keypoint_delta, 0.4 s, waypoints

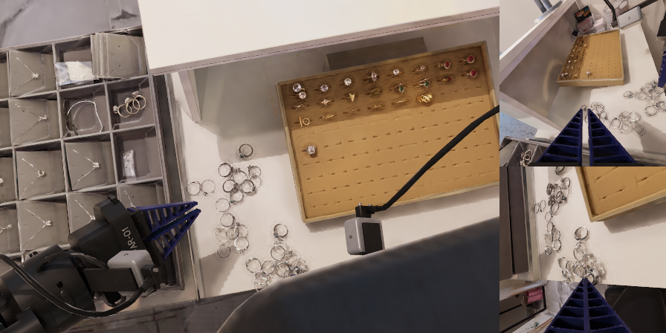R 63 856 48, -55 75 36, 82 57 6, 1. L -70 749 123, 80 30 52, 35 49 -80, 9. Camera 875, 0 97 23, 100 0 0

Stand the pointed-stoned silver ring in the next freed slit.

R511473495503503499495498498 L500500499499500504502504497
